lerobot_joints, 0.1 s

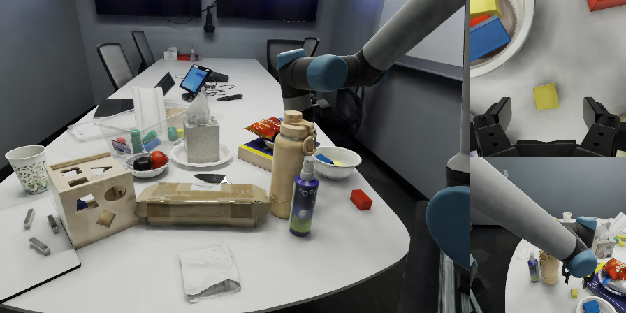R joints -212 -72 118 -127 -102 119, 436 -174 82, -24 -9 -97, -49 87 4, 66. Camera 192 551 437, 51 -75 -43, -82 -57 2
{"j1.pos": -212.1, "j2.pos": -72.1, "j3.pos": 118.2, "j4.pos": -126.5, "j5.pos": -101.6, "j6.pos": 119.4, "grip.pos": 77}

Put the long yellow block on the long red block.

{"j1.pos": -211.8, "j2.pos": -73.3, "j3.pos": 117.7, "j4.pos": -125.2, "j5.pos": -101.9, "j6.pos": 119.7, "grip.pos": 85}
